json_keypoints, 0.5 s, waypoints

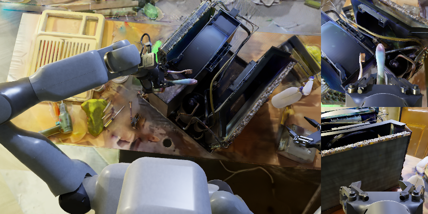R 302 -569 329, 70 41 -59, 51 -86 1, 89. L 407 -51 417, 8 -57 -82, -99 -12 -1, 22. Camera 119 -25 1293, 21 2 -98, 8 -100 0
{"right": {"points": [217.8, -617.2, 399.7, 273.9, -521.4, 328.5, 329.5, -615.7, 329.6]}, "left": {"points": [397.3, 17.2, 515.3, 386.1, -53.8, 416.9, 427.4, -48.8, 417.4]}}

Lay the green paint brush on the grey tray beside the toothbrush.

{"left": {"points": [396.3, 17.7, 477.9, 395.1, -51.6, 379.4, 414.9, -49.2, 379.5]}}
